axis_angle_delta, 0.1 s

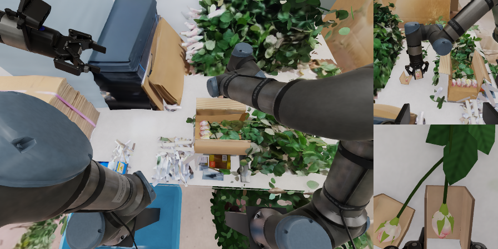R 618 -149 19, -5 12 -99, -92 -40 -1, 44. L 460 288 418, 7 -86 -50, -100 -9 1, 88. Camera 69 2 761, 46 4 -89, 5 -100 -3

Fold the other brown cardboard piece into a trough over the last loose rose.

right position: -0.3 -0.1 0.3; rotation: -0.03 0.03 -1.00 0.4; gripper: 5.8
left position: 0.0 0.0 0.0
